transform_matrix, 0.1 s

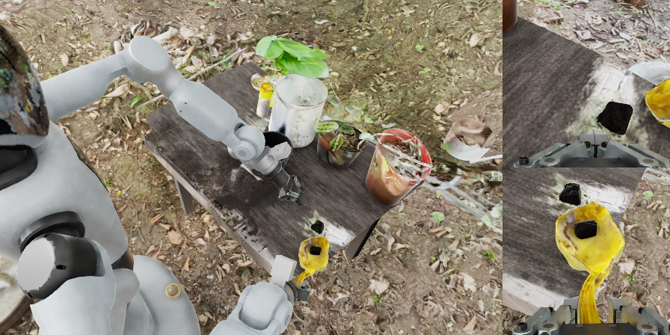R 419 -371 88, 57 15 -81, 45 -88 16, 28. L 600 -193 42, 33 -64 -70, -80 -58 16, 0. Camera 118 -563 1048, 34 48 -81, 82 -58 0
right matrix: 0.688 0.453 0.567 0.419 0.455 -0.878 0.148 -0.371 0.565 0.156 -0.810 0.088; gripper: 0.028
left matrix: 0.506 -0.797 0.330 0.600 -0.504 -0.583 -0.637 -0.193 0.701 0.156 -0.696 0.042; gripper: 0.000

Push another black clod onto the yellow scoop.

right matrix: 0.698 0.452 0.556 0.423 0.464 -0.876 0.131 -0.367 0.546 0.167 -0.821 0.087; gripper: 0.000
left matrix: 0.507 -0.797 0.329 0.604 -0.504 -0.584 -0.637 -0.198 0.700 0.157 -0.697 0.037
